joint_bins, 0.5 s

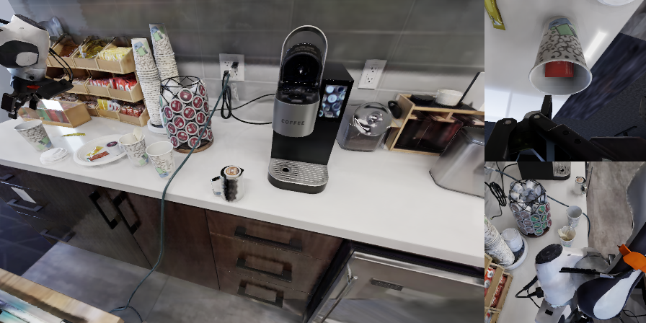R joints -10 30 45 -109 19 135 -95, 497 419 176, -23 53 -82, -93 -37 3, 88. Camera 68 -581 473, 76 24 -60, 29 -96 -1

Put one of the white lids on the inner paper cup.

146 107 108 100 89 143 167 254
